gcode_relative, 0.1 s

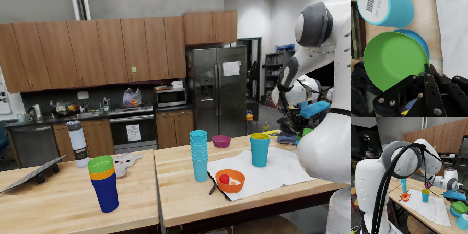R 473 -389 114, 0 -25 -97, -1 97 -25, 3. Camera -215 454 491, 94 -24 -24, -27 -96 -9

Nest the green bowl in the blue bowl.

G91 G1 X-0.1 Y0.0 Z-4.4 A0.0 B0.0 C0.0 S0.1
